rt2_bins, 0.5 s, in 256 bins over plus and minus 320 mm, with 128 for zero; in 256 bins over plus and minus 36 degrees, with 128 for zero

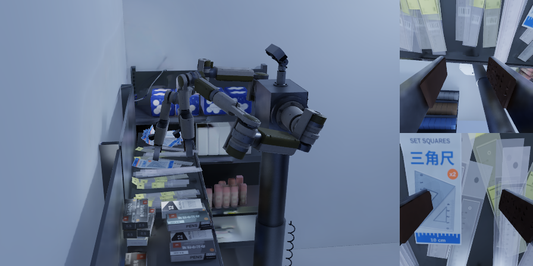R 580 -6 40, 19 -8 -98, -16 -99 5, 83. L 450 243 153, -7 -3 -100, 8 -100 2, 50. Camera 566 1774 793, -10 -93 -34, -99 11 0

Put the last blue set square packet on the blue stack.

0 123 144 125 128 124 125 0 128 128 128 128 128 128 106
